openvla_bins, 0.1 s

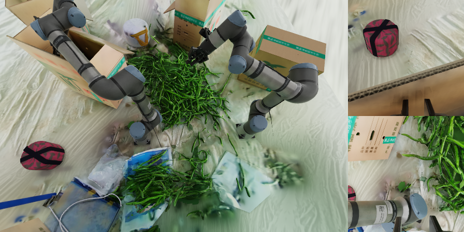R 93 -313 827, -63 38 68, 76 11 64, 33. L -696 -363 830, -52 72 46, -74 -64 18, 21. Camera 1208, 3 -37 -93

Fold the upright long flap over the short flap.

128 128 128 128 128 128 96 129 126 129 128 128 128 57
